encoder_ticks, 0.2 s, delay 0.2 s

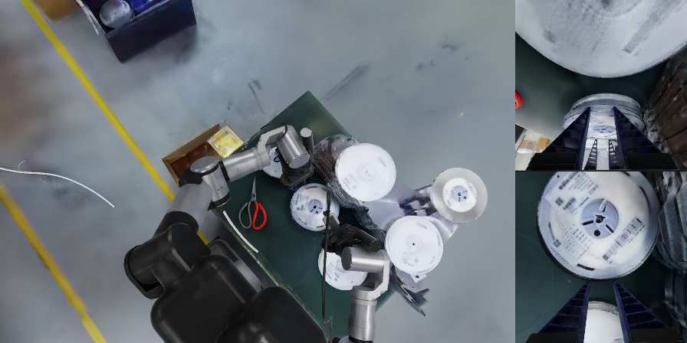R joints -37 -26 36 -88 -48 78 -128, 366 -53 40, 6 38 -92, 98 -18 -1, 37. L joints -40 28 -21 -67 59 84 -9, 395 132 44, -6 -35 -94, 99 -16 0, 38. Camera 186 140 1320, 10 11 -99, 74 -67 0
1627,1753,2457,1048,1507,2931,594,37,1589,2370,1808,1283,2716,3008,1944,38

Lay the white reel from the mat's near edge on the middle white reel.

1629,1766,2456,1057,1502,2911,584,36,1586,2353,1806,1305,2721,2992,1964,36
